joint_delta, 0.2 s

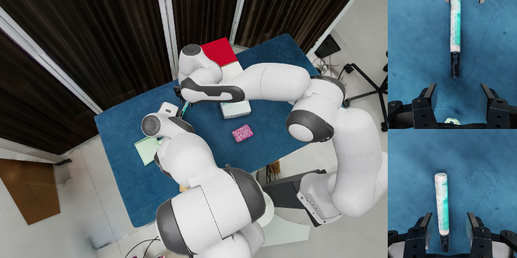R joints 19 47 13 -82 3 124 30, 601 133 79, -16 15 -98, -75 -66 2, 36. L joints 10 11 -11 -142 -43 162 41, 515 235 95, 23 -25 -94, -73 -69 0, 45. Camera 169 281 1135, 27 -11 -96, -40 -92 0

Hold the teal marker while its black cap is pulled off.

R497527498545493484481499 L500506500505501500500499
